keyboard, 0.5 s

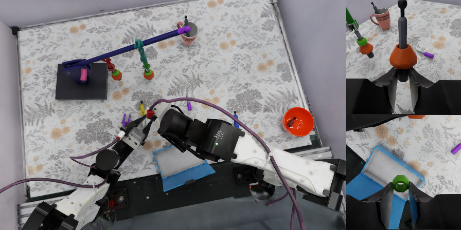R 9 704 62, -44 88 19, 56 11 82, 24. L -80 745 131, 63 -2 78, 77 13 -62, 18. Camera 883, 0 98 18, 100 0 0

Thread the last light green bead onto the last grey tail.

R> a11 r41 w45 i3 q4 j7 x24 L> d22 f2 s19 e6 x18
